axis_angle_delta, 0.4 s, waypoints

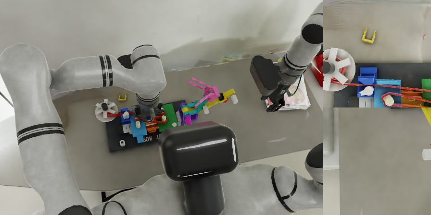R 281 -317 133, 0 -1 -100, 100 2 0, 36. L 317 49 116, 17 0 -99, 1 -100 0, 13. Camera -61 85 870, 47 -9 -88, -20 -98 0

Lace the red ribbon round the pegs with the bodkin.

right position: 0.0 0.0 0.0; rotation: -0.83 0.06 -0.55 0.1; gripper: 3.5
left position: 0.6 1.4 0.0; rotation: 0.84 -0.34 0.42 0.4; gripper: 0.0
